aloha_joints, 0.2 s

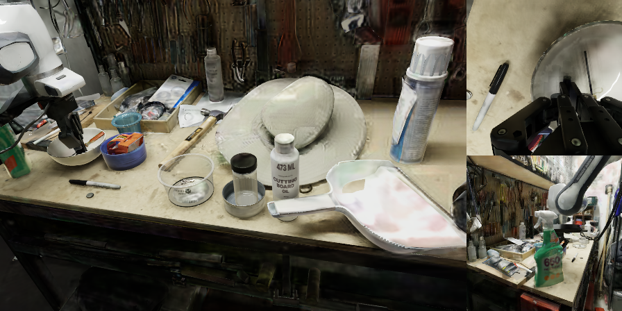R joints 12 9 -16 -135 -1 147 56, 517 -43 36, 3 -5 -100, 86 52 0, 10. Camera -25 -627 449, 79 27 -56, 27 -96 -8
[0.213, 0.159, -0.283, -2.365, -0.024, 2.570, 0.971, 0.11]

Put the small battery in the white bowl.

[0.213, 0.159, -0.283, -2.365, -0.024, 2.570, 0.971, 0.27]
